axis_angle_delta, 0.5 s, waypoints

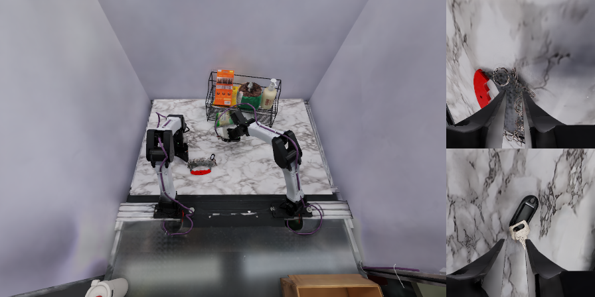R 416 7 38, 14 55 -82, 94 19 29, 21. L 280 264 39, -48 7 -88, 88 13 -46, 17. Camera -162 59 956, 49 -1 -87, -1 -100 1

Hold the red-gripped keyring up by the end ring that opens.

right position: 0.0 0.5 -0.9; rotation: -0.45 0.81 0.37 0.2; gripper: 2.0
left position: -0.8 0.0 -1.9; rotation: 0.22 0.91 -0.34 0.3; gripper: 1.7
